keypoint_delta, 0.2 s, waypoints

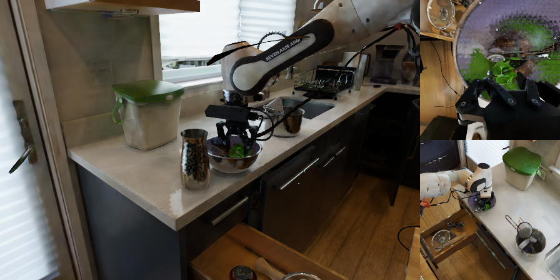R 92 358 825, 6 100 4, -86 3 50, 63. Camera 403, 0 36 93, 100 0 0

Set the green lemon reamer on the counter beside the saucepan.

R493435496466502520535500478
